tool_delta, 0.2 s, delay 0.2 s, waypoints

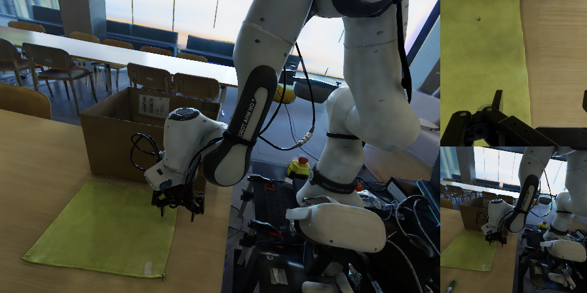R -44 532 450, 2 100 1, 99 -2 -10, 88. Camera 603, 8 50 86, 99 -16 0

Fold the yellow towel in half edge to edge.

R498488536502498492500
